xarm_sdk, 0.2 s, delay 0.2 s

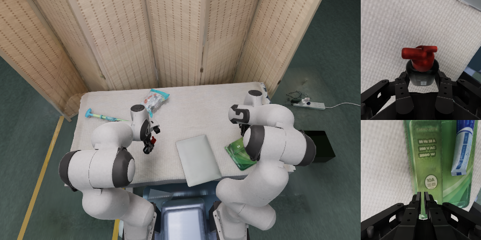R 447 -381 103, -20 -1 -98, -90 -38 19, 7. L 365 212 115, -20 -1 -98, -82 -54 17, 44. Camera -146 1 1254, 52 1 -85, -2 -100 -2
right.set_servo_cartesian([447.5, -381.0, 103.4, 169.0, 3.6, -67.7])
right.set_gripper_position(71)
left.set_servo_cartesian([365.0, 212.0, 115.1, 169.9, 5.5, -57.7])
left.set_gripper_position(440)

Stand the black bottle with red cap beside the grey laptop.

right.set_servo_cartesian([444.8, -269.2, 79.4, 160.6, 4.0, -73.3])
right.set_gripper_position(0)
left.set_servo_cartesian([392.1, 174.4, 105.4, 172.9, -26.5, -69.3])
left.set_gripper_position(42)
